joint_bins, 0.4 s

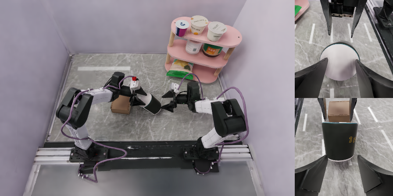R joints 10 90 30 26 -66 -31, 282 -106 109, 17 96 -22, 99 -17 1, 74. L joints -27 102 52 15 67 29, 289 3 135, -11 -97 -22, -99 11 5, 65. Camera -187 17 949, 51 -3 -86, -2 -100 3

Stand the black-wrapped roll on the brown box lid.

116 127 130 102 118 102 217 122 139 97 203 109 97 217
